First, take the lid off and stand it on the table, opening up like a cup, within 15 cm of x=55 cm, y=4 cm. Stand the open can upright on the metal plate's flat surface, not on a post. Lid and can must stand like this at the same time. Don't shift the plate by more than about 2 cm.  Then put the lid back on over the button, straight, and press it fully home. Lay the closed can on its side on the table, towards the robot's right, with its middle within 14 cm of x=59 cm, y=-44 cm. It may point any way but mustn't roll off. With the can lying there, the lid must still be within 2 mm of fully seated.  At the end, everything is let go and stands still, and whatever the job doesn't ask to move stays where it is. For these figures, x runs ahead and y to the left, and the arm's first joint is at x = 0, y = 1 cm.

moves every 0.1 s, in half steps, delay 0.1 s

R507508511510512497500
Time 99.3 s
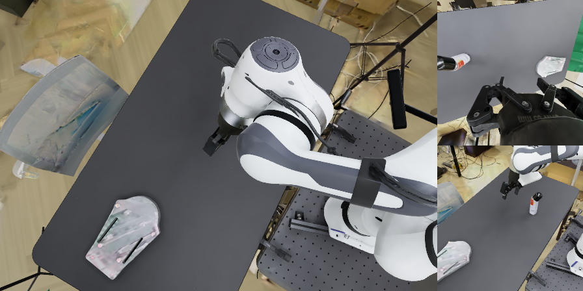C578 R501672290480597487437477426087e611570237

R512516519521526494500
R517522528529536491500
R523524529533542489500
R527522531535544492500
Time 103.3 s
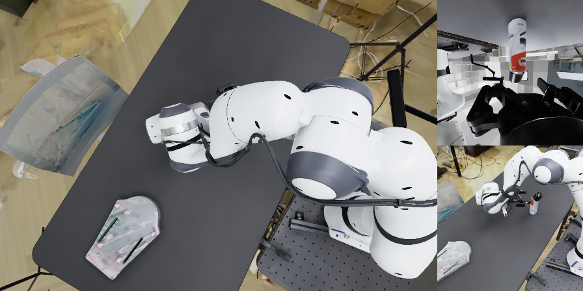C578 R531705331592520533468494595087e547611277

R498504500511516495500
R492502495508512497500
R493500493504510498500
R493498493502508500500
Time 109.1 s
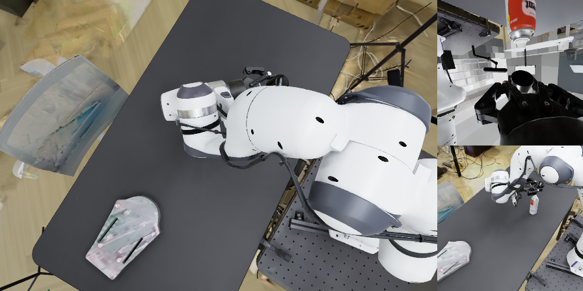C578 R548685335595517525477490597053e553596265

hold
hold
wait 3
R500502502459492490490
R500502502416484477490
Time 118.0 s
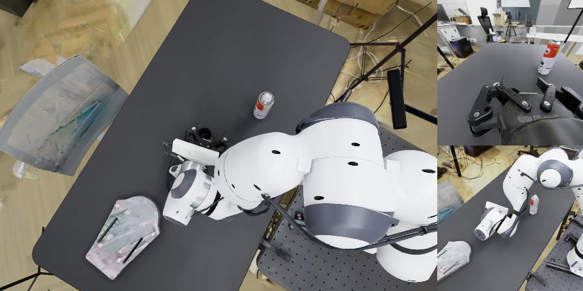C578 R497722316530536588594503467087e547601261

R610458509490518497500
R611466511490518497500
R613470512492520499500
R612474509492520499500
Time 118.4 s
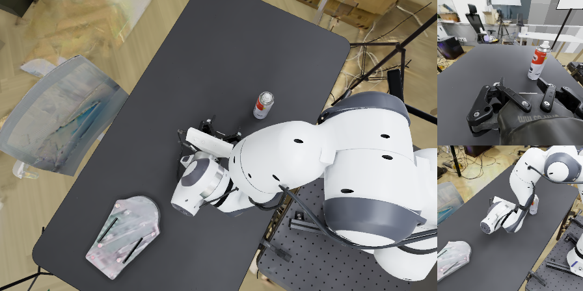C578 R510719320538538584591501458087e553595263

R584478503494514499500
R576478502496514502500
R570480499496512502500
R568482501496514502500
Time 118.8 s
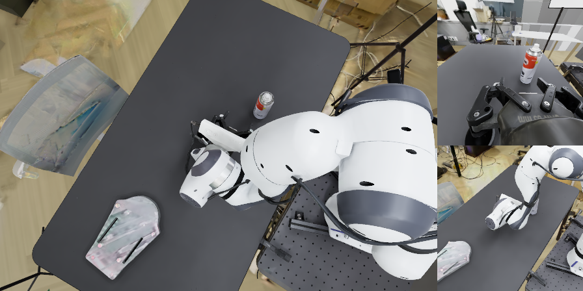C578 R520718322544540581588500452087e557592264

R566482501496512502500
R558480500496512500500
R553480497496510500500
R547480497498508500500
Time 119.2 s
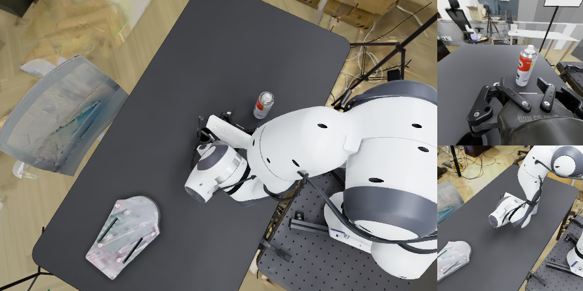C578 R526719324547541578586500448087e559591265

R545482497498508500500
R545482497498508502500
R545482497496508502500
R541482494496508502500
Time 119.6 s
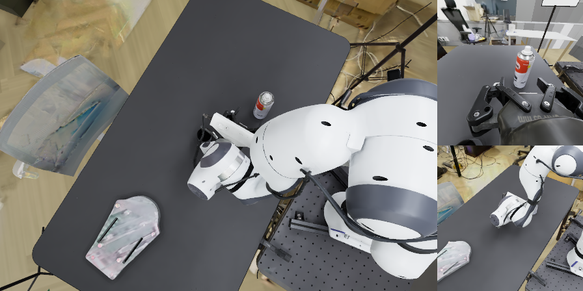C578 R529719325548541577585500447087e560590265

R535480494498506500500
R529480491
R525482490
R525482490
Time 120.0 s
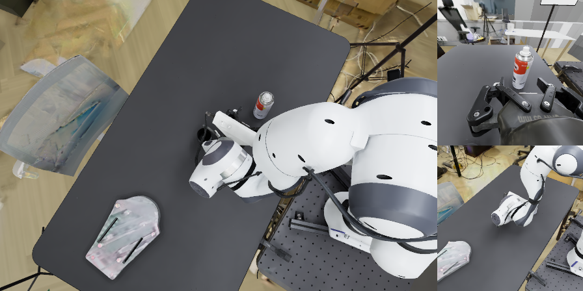C578 R531719325549542576584500446087e561589265

R525480490
R521482492
R515484493
R506490497
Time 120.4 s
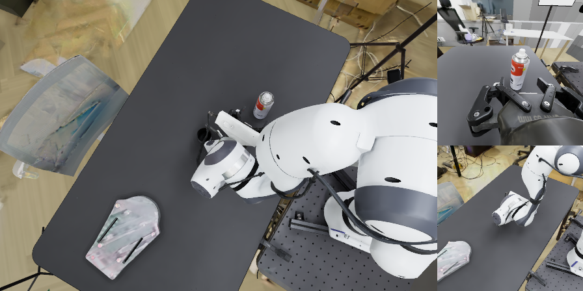C578 R533717324550542576583500444087e562588264

R500498496
R498502498
R496506500
R496504500
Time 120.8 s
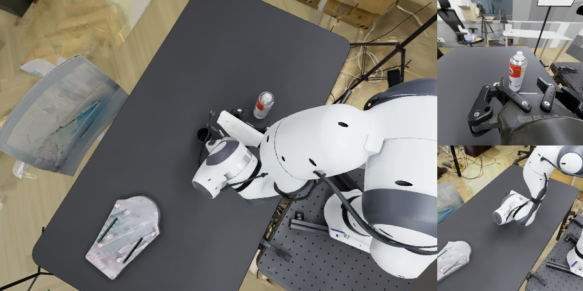C578 R534716324550542576583501444087e564587263

R496504502
R496504502
R498504502
R498504502
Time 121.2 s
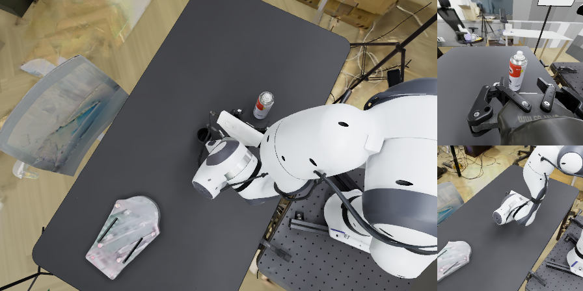C578 R534716324550542575583500444087e564587263

R496504502
R496504502
R512516523
R525528547
R534536564
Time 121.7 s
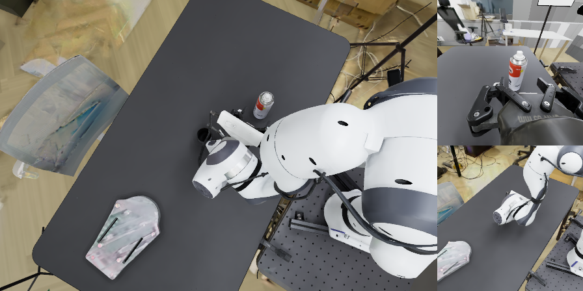C578 R535717324551542575583500444087e564587264

R539540572
R539540572
R527530553
R514520538
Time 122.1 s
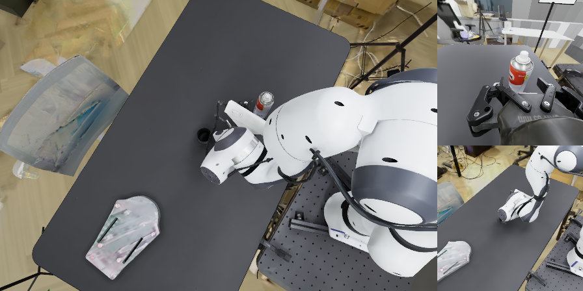C578 R541722334552543574582498443087e564589269

R502510520504498504500
R495504514506498505500
R493500511506498505500
R495500512506498503500
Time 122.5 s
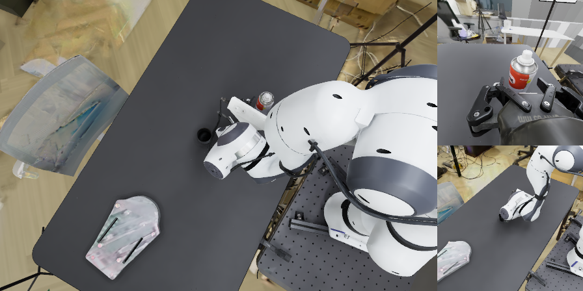C578 R543724336552544573582497443087e564590271

R495500510506498503460
R497502510506498503460
R497502508506498503460
R497502506504498502460
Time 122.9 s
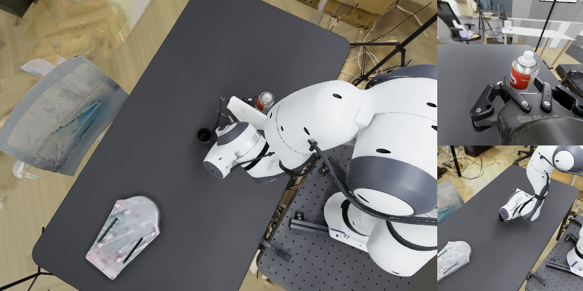C578 R542724337552543574582498444070e564590271

R498502502502498502460
R496500500502498500460
R496498498502498500460
R498500498500500500460
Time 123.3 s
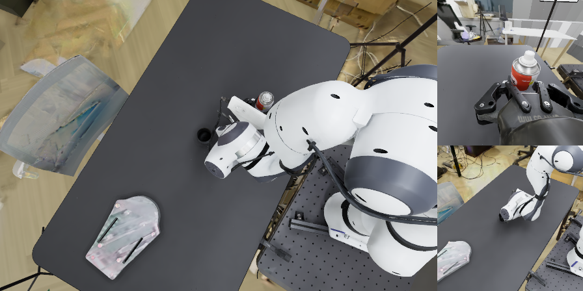C578 R542724337551543575583499444054e563591271

R500500498500500500460
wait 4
R502480498
R502462498
R502430498
R502400498
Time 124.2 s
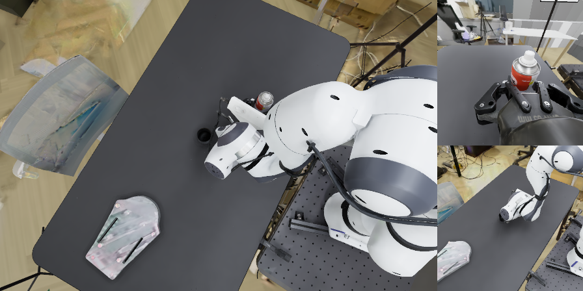C578 R542723338550542575583500444054e564590270

R507394495
R511398491
R513424487
R516450486
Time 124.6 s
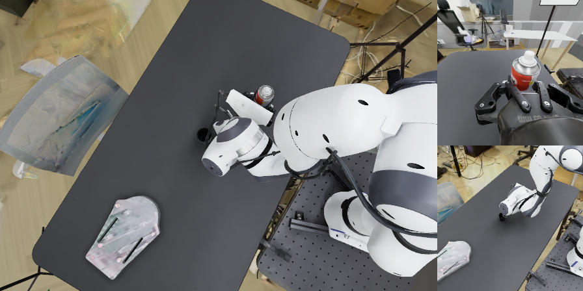C578 R540713339550542576583502444054e569585266

R518468486496500496490
R515478487496500496490
R513480489494500495490
R509480493
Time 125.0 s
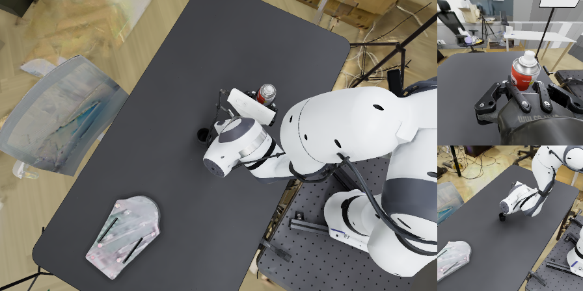C578 R541710338550542576583502445054e571583264

R506482497
R506488501
R506496503
R504502502
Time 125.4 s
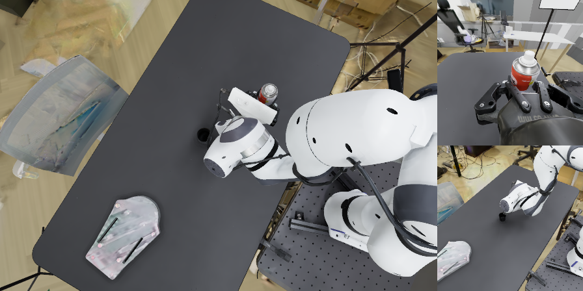C578 R542707337550543575583500445054e573581262

R500506500
R496506500
R496506500
R496506502
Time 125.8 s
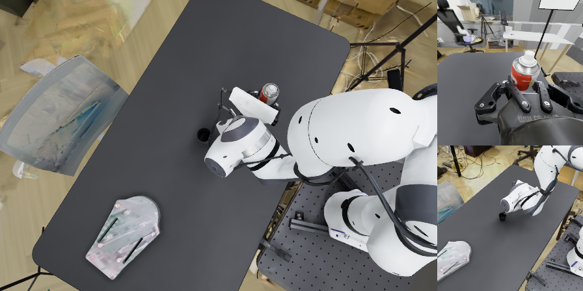C578 R542707337550543575583500445054e574581262

R498506502
R498506502
R498506502
R498504502
R498504502
R496502502
R496502504
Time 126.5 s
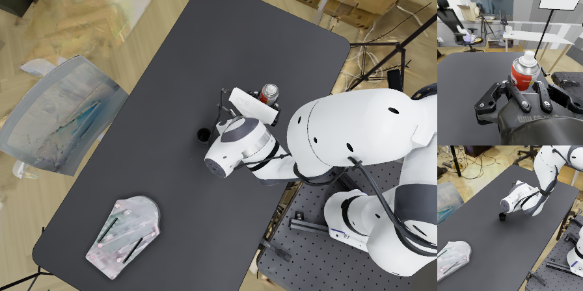C578 R542707337550543575583499445054e574581262

R496500504
hold
hold
hold
hold
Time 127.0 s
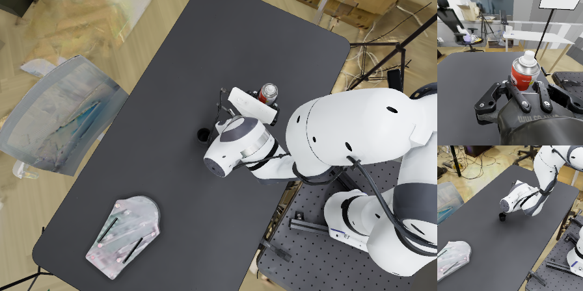C578 R542708337550543575583499445054e573581263

hold
R478498482502494500490
R455498463502488500490
R433496445502482500490
R441494450502484500490
R439492446504482498490
R439490446504482498490
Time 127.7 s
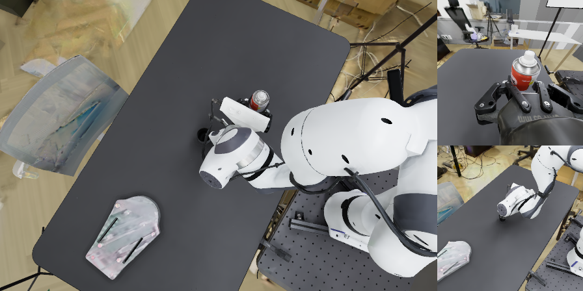C578 R533708331544544578587500452054e572581260

R434488439504482498490
R449488453504486498490
R447488450504486496490
R443488448504484496490
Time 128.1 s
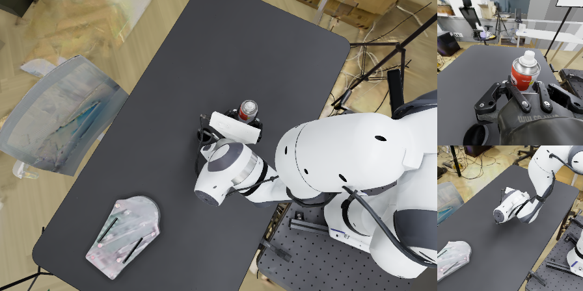C578 R524708323536545582592500460054e570581258

R434488441504482496490
R447488450504484496490
R445488450504484496490
R441486448505482494490
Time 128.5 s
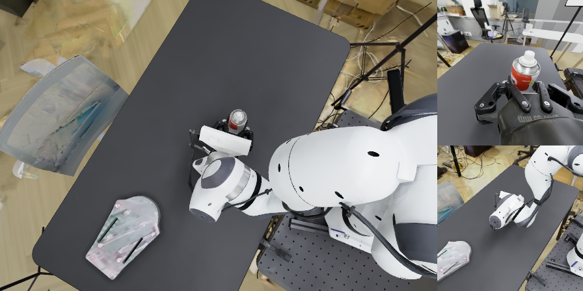C578 R515707316528545585595501468054e568582256

R431486443507480495490
R444486454507484495490
R440486454507482495490
R436488453505480494490
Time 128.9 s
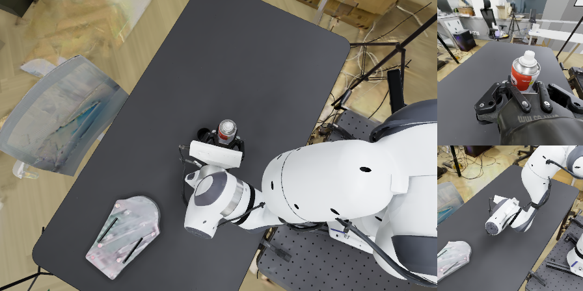C578 R506707308521545587597502475054e566583254

R427486446505476494490
R442486458507480495490
R438486454507480495490
R435488451507478495490
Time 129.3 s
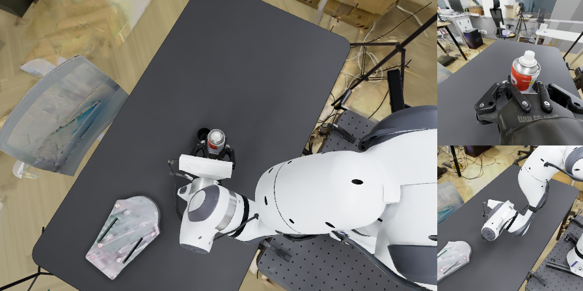C578 R497707300514545588599502484054e564584252

R425488444507476495490
R440488456507480495490
R438490454507480495490
R433492451507478495490
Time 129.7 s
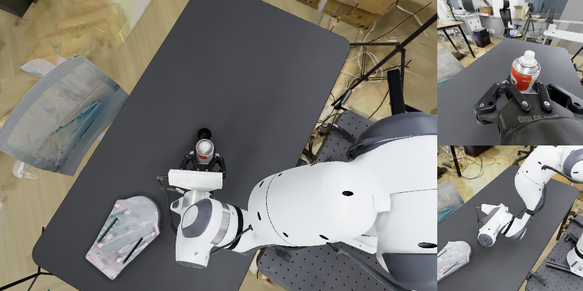C578 R488706293505545589600502493054e561585250

R423492444507476495490
R438492455507482495490
R437494451507482495490
R433496449507480495490e470520477
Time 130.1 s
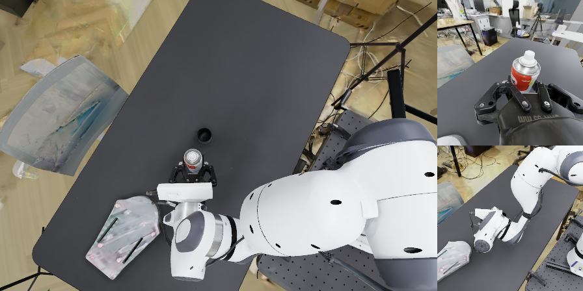C578 R479706285497545589600502502054e558587249

R423498442508476497490e468522477
R436496453508480497490
R434498453508480497490
R432498455507478495490
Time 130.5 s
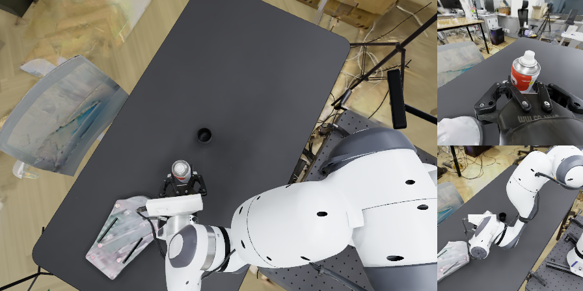C578 R470707277489545589599502511054e554590247

R423498448506476497490
R438498457506482497490
R435500451506480497490
R429502447506478497490
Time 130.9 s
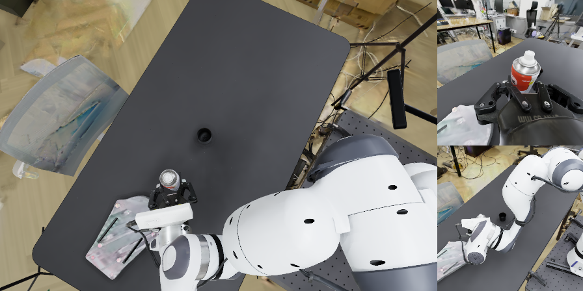C578 R461707271481545588598502520054e551593245

R420502440506476497490
R435502449506480497490
R433502447504480496490
R427502442504478496490
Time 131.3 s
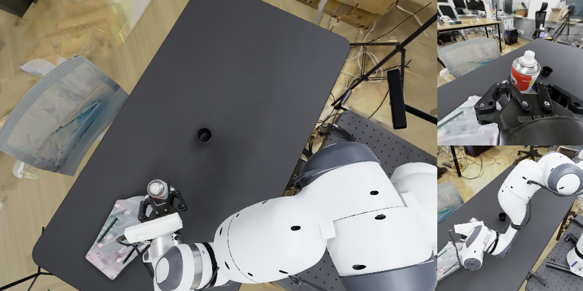C578 R452708263474544586596501529054e548596244

R418502435504476498490
R433504445504480498490
R431508443504478498490
R428510440502476496490
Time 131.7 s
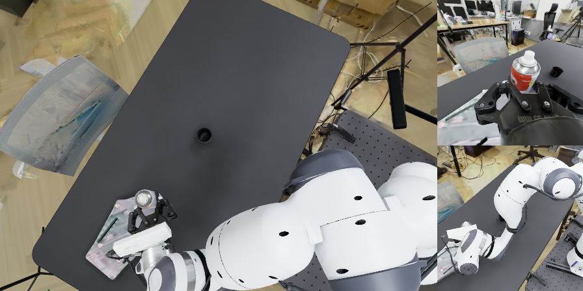C578 R443708256466543584593501537054e544600242

R424512438502476496490
R443508452502482498490e480526476
R450516457504484498490e478528476
R455522463504486498490
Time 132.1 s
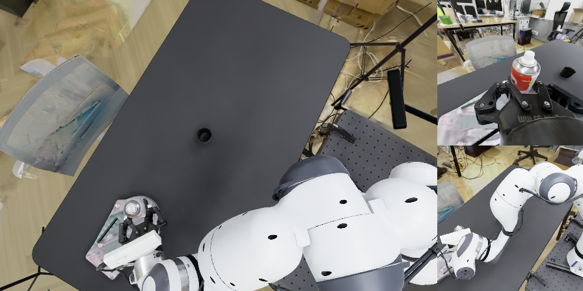C578 R435710249460544580590501544054e541603240

R457524465506486499490
R466528474504488498490
R474528483504490498490
R481524488504492498490
